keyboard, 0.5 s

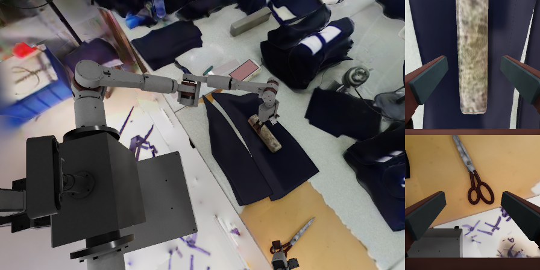R 323 967 -186, 37 93 10, 25 0 -97, 78. L 318 1021 375, 14 96 -25, -85 -1 -53, 74. Base. Camera 1093, 0 95 32, 100 0 0

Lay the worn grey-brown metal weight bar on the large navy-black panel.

L> a7 r48 w14 x1
